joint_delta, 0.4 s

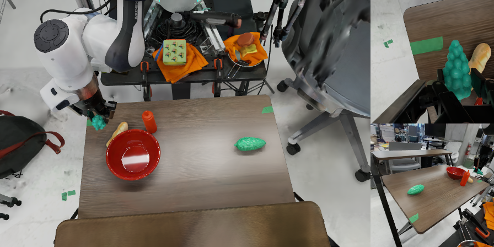R joints -12 29 -11 -120 9 149 -23, 527 -236 84, 0 -1 -100, 12 99 -1, 40. Camera 915 12 816, -45 1 -89, 1 100 1

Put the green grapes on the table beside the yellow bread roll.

R471532499449554578538460
